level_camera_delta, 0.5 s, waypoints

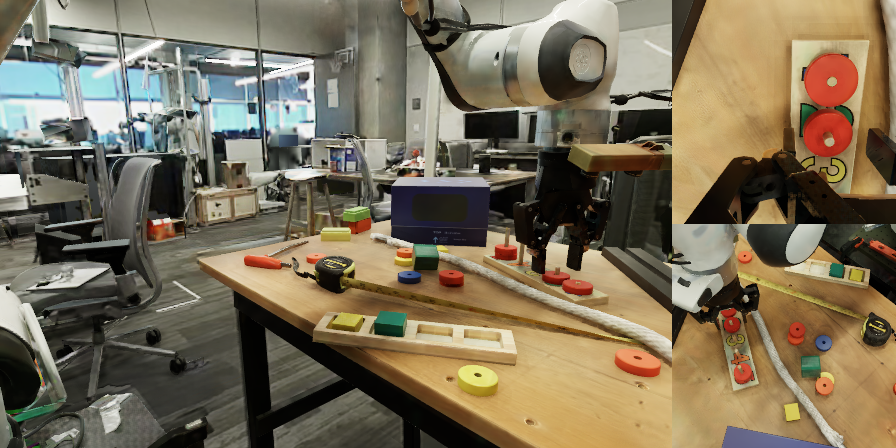R 315 196 593, 0 100 0, -97 0 -23, 52. Camera 233, 0 21 98, 100 2 0

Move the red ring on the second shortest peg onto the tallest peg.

R501510500500500500501
